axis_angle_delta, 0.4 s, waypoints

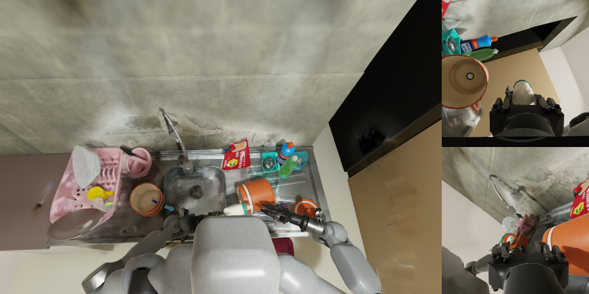R 250 -223 360, 40 91 -13, 54 -35 -77, 59. L 236 -67 345, 16 -95 27, -34 20 92, 48. Camera 31 -9 1378, 47 -3 -88, -4 -100 1

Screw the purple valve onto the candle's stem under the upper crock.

right position: -0.7 -6.1 -9.3; rotation: -0.65 -0.16 -0.75 32.2; gripper: 5.9
left position: 2.1 3.7 -7.7; rotation: 0.39 0.84 0.37 26.1; gripper: 3.7
